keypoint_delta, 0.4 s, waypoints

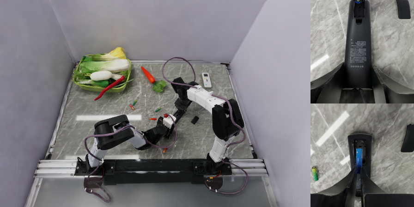R 176 887 510, 19 94 28, 77 3 -63, 9. L 104 935 422, 59 34 73, 78 0 -62, 47. Camera 953, 2 85 52, 100 -2 0

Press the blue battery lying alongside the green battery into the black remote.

R501501497512501492498500504 L499500500465504526536504470
